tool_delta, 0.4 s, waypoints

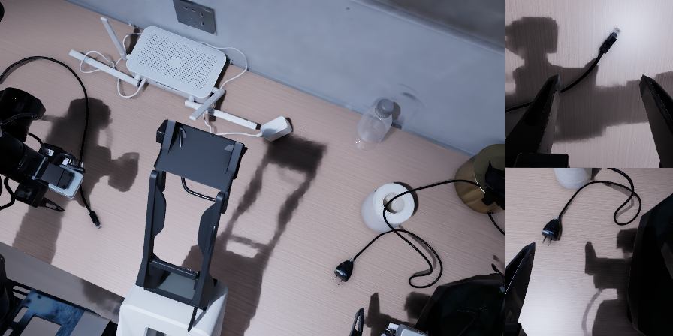R 225 822 -13, 28 60 75, 95 -3 -33, 101. L -338 878 226, 33 93 -15, -38 -1 -92, 63. Camera 1007, 0 96 29, 100 0 0

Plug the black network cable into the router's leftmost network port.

L489499533477516524491
